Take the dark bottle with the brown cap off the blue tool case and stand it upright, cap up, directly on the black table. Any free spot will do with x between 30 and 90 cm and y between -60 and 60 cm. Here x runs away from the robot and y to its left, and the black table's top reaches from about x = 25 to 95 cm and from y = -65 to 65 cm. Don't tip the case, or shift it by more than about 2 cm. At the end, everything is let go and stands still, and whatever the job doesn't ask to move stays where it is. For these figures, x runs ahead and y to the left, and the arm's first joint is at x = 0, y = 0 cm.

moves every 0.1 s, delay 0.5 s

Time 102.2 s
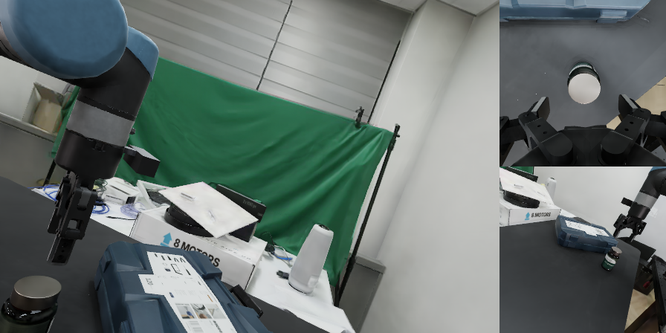C501 R447555350500600500559500419085

hold
hold
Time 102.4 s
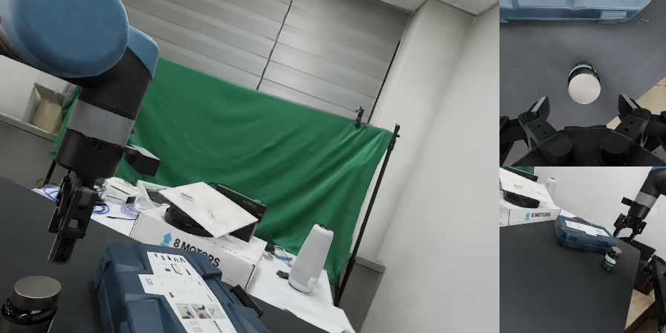C501 R447555350500600500559500419085

R499502499
R499502499
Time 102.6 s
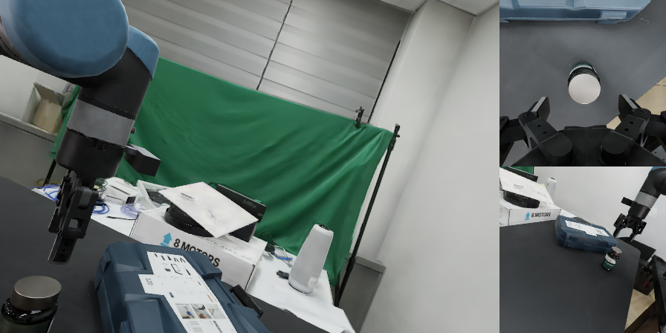C501 R447555350500600500559500419085

R499502499
hold
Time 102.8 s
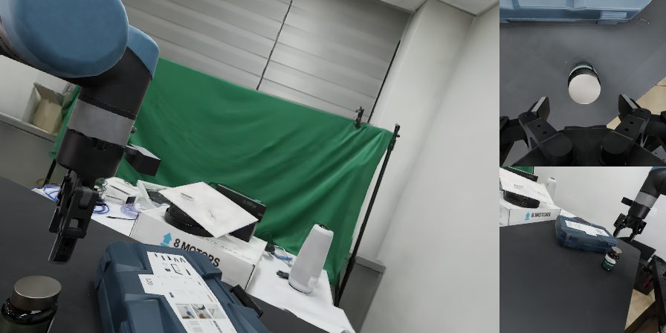C501 R447555350500600500559500419085

hold
hold
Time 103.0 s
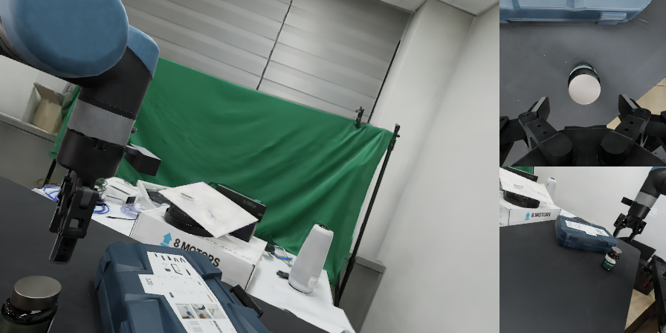C501 R447555350500600500559500419085

hold
hold
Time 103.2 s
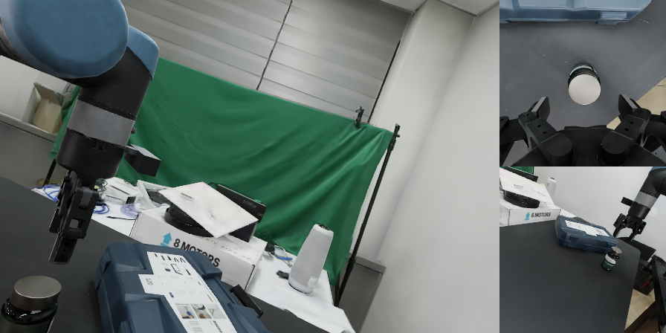C501 R447555350500600500559500419085

hold
hold
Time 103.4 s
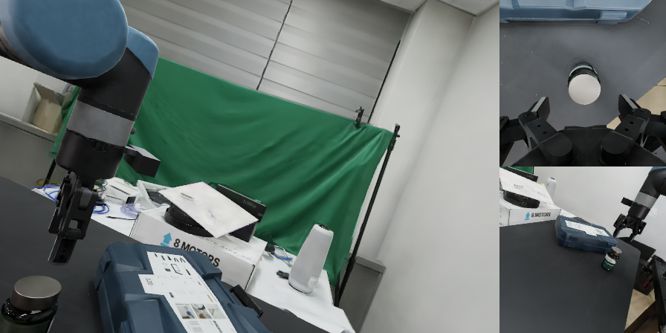C501 R447556350500600500559500419085

done
